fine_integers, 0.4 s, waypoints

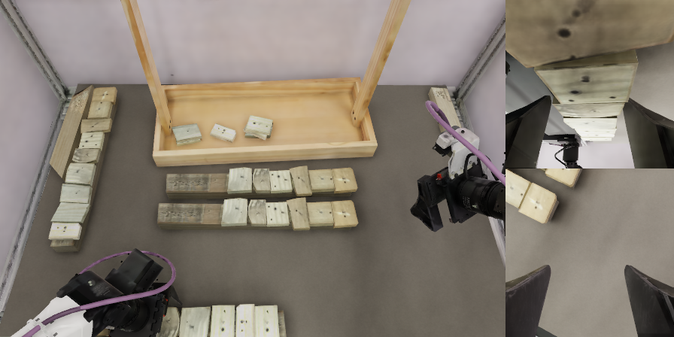R 312 -332 198, 60 35 -72, 51 -86 0, 80. L 100 177 46, -2 -17 -99, 100 -7 -1, 80. Camera -20 6 875, 51 1 -86, 1 -100 -1
31161,-33221,19774,-26475,-7225,-10647,7992,10010,17709,4551,22131,20681,-1983,8001

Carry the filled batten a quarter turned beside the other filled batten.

31161,-33217,19776,-26451,-7228,-10654,8005,10016,17885,4345,21953,20992,-1766,8048
